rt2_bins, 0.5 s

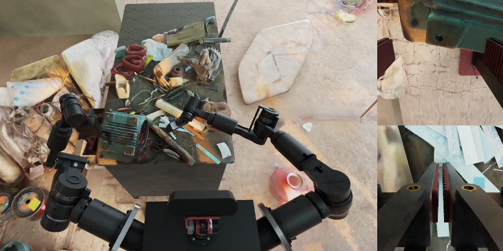R 535 140 22, 33 30 -90, 51 -85 -10, 4. L 376 463 181, 1 1 -100, 0 -100 -1, 86. Camera -141 22 1213, 51 1 -86, -2 -100 -2

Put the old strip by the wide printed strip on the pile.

0 122 114 127 150 149 160 251 128 128 128 128 128 128 0
